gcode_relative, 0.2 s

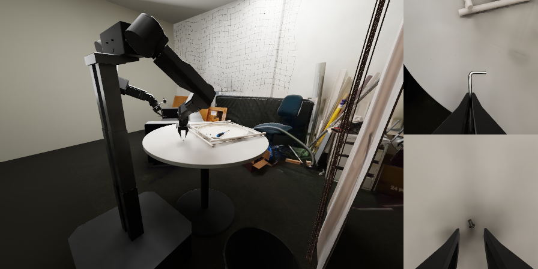R 335 -26 34, 3 5 -100, 76 -65 -1, 30. L 387 308 147, 40 -29 -87, -58 -81 0, 3. Camera -384 -854 409, 71 63 -31, 67 -75 0

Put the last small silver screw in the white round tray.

T1 G91 G1 X-1.0 Y1.8 Z-4.8 A0.0 B0.0 C0.0 S31.9
T2 G91 G1 X0.0 Y0.0 Z0.0 A0.0 B0.0 C0.0 S0.0
